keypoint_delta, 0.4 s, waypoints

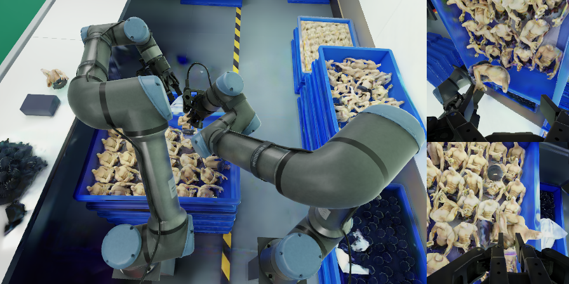R -90 833 580, -48 86 18, -4 -22 97, 18. L -146 828 681, 48 62 -62, 21 60 77, 88. Camera 1600, 0 87 50, 100 0 0

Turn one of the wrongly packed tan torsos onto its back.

R500500500499496518501504483 L514524506492498485504482497
